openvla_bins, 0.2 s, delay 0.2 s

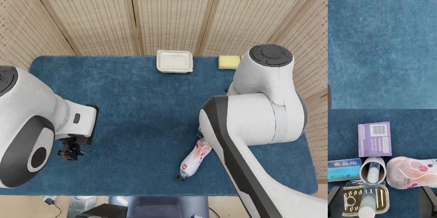R 217 53 614, 10 45 89, -61 73 -31, 61. L -237 85 562, 1 37 93, -8 92 -37, 85. Camera 866, 1 -35 -94

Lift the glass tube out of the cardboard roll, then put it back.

125 122 134 127 135 139 183 128 128 128 128 128 128 255
